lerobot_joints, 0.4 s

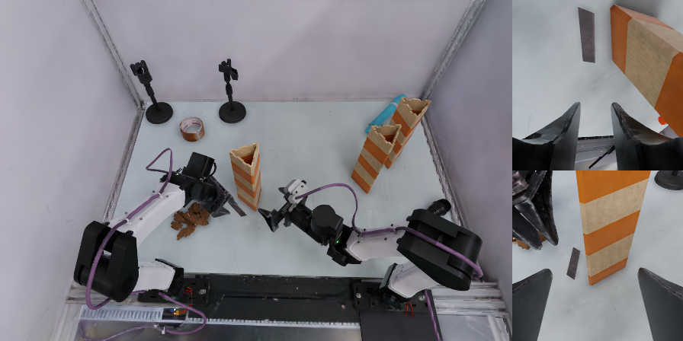R joints 60 85 22 60 10 1, 231 26 145, 66 75 -6, 75 -66 1, 85. L joints -19 75 45 -37 10 -66, 237 155 89, 31 -31 -90, 62 -65 44, 28. Camera -184 21 963, 53 6 -85, 4 -100 -4
{"right_j1.pos": 59.9, "right_j2.pos": 85.4, "right_j3.pos": 22.1, "right_j4.pos": 59.8, "right_j5.pos": 10.2, "right_j6.pos": 1.0, "right_grip.pos": 99, "left_j1.pos": -19.1, "left_j2.pos": 74.9, "left_j3.pos": 45.0, "left_j4.pos": -37.3, "left_j5.pos": 9.9, "left_j6.pos": -65.5, "left_grip.pos": 33}

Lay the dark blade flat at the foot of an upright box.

{"right_j1.pos": 59.9, "right_j2.pos": 85.4, "right_j3.pos": 22.1, "right_j4.pos": 59.8, "right_j5.pos": 10.2, "right_j6.pos": 1.0, "right_grip.pos": 100, "left_j1.pos": -17.4, "left_j2.pos": 72.6, "left_j3.pos": 48.9, "left_j4.pos": -44.2, "left_j5.pos": 11.0, "left_j6.pos": -63.8, "left_grip.pos": 32}
